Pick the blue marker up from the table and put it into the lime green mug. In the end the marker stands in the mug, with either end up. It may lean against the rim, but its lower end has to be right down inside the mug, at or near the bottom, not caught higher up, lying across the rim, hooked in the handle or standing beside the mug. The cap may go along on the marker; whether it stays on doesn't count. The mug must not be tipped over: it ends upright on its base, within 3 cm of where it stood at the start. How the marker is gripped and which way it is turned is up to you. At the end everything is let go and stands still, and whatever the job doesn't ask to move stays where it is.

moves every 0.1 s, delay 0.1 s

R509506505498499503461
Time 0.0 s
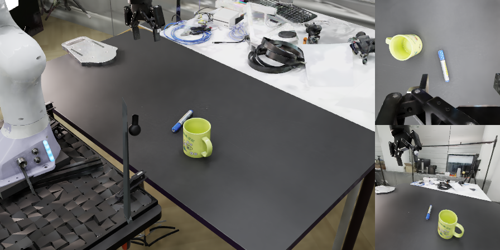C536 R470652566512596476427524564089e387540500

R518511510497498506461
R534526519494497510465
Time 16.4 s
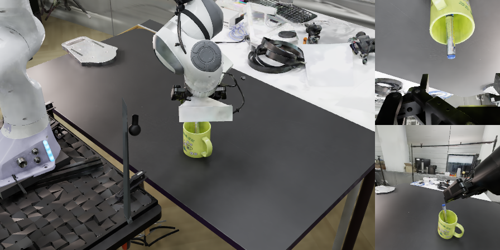C536 R507678526497576565400500496089e422547496

hold
hold
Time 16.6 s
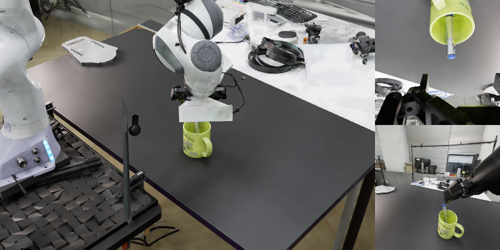C536 R507678526497576565400500496089e422547496

hold
hold
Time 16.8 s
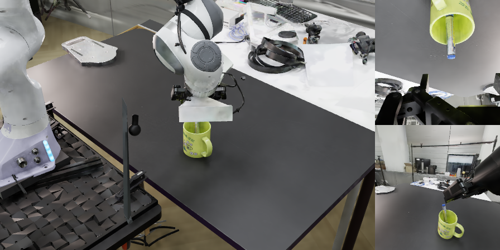C536 R507678526497576565400500496089e422547496

hold
hold
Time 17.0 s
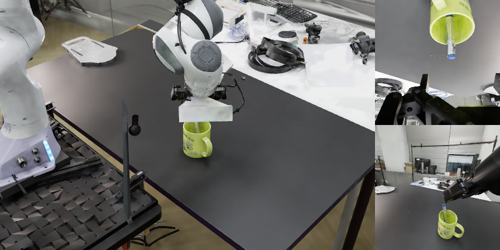C536 R507678526497576565400500496089e422547496

hold
hold
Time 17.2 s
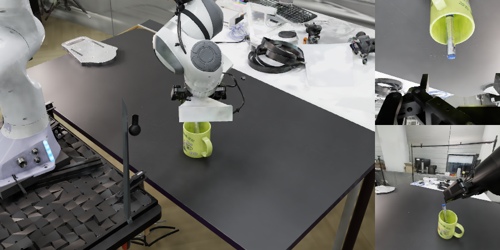C536 R507678526497576565400500496089e422547496

hold
hold
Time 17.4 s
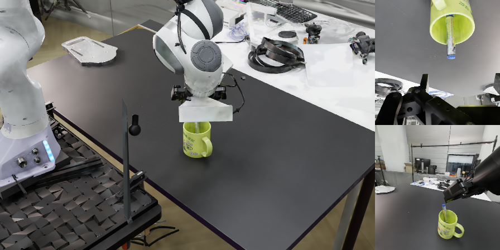C536 R507678526497576565400500496089e422547496

hold
hold
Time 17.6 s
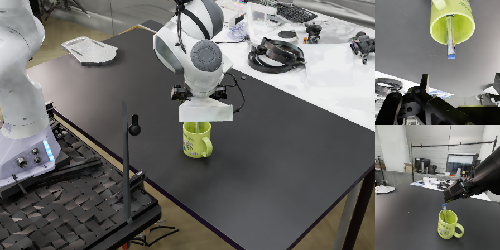C536 R507678526497576565400500496089e422547496

done
